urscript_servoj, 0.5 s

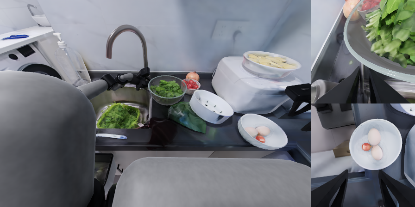R joints -108 113 -95 -124 7 12 -86, 255 -374 170, 0 9 -100, 99 -17 -1, 52. L joints -42 46 -44 -83 21 -17 -47, 601 91 56, 29 -84 -46, -90 -8 -43, 15. Torso joints 515. Base. Camera 66 62 432, 70 1 -72, 1 -100 0
servoj([-1.8896, 1.9788, -1.6505, -2.1621, 0.1269, 0.2048, -1.5086]) # right
rq_move(108) # right
servoj([-0.7356, 0.8057, -0.7707, -1.4536, 0.3658, -0.3023, -0.8210]) # left
rq_move(211) # left
set_torso([0.515])
set_base([0.000, 0.000, 0.0000])

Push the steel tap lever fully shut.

rq_move(107) # right
servoj([-0.7124, 0.8050, -0.7470, -1.4180, 0.3390, -0.4023, -0.8663]) # left
set_base([0.000, 0.000, 0.0007])
